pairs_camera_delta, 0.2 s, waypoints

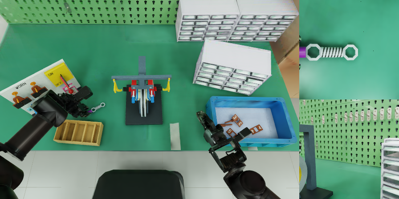R 213 64 803, -42 -76 50, 5 53 84, 0. L -340 65 1030, 27 24 93, 53 77 -35, 29. Camera 990, 0 -43 -90

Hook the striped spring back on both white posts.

R: position x=+0 y=+0 z=+0 | L: position x=-4 y=+8 z=+11 rotation rx=-0.1 ry=+0.2 rz=-1.2 grip=+1
